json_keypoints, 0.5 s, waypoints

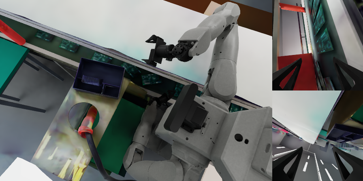R 399 -219 617, 78 0 -62, -26 90 -33, 89. L 134 -269 75, -46 -82 -35, 15 31 -94, 89. Camera 244 141 1275, 13 -23 -96, -86 -51 0
{"right": {"points": [305.2, -218.7, 691.8, 413.5, -268.3, 635.3, 384.7, -169.6, 598.8]}, "left": {"points": [188.9, -170.5, 116.8, 141.9, -251.6, 24.0, 125.5, -285.7, 126.4]}}

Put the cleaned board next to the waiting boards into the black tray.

{"right": {"points": [304.1, -218.0, 688.5, 412.4, -267.6, 632.0, 383.6, -168.8, 595.5]}, "left": {"points": [185.2, -179.1, 112.9, 135.1, -261.5, 23.0, 117.3, -291.2, 126.5]}}
